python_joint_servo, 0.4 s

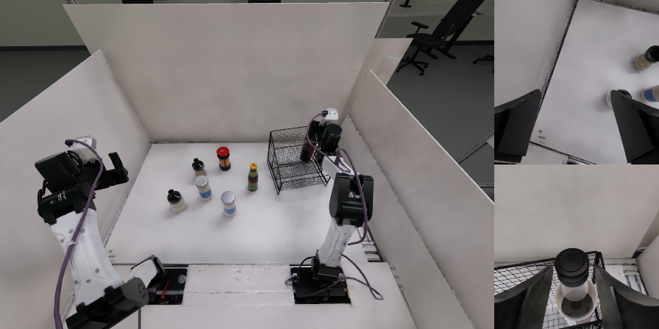R joints -8 110 80 30 -8 0, 588 -361 254, 100 -1 -4, -1 -100 0, 55. L joints 33 59 80 -49 15 8, 258 426 338, 86 24 -46, 27 -96 0, 92. Camera -126 -36 850, 63 0 -77, -1 -100 -1
right.servo_j([-0.143, 1.916, 1.394, 0.532, -0.134, 0.003])
right.gripper.move(0.055)
left.servo_j([0.574, 1.023, 1.400, -0.859, 0.263, 0.147])
left.gripper.move(0.092)

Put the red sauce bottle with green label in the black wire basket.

right.servo_j([-0.150, 1.837, 1.309, 0.554, -0.141, 0.005])
right.gripper.move(0.056)
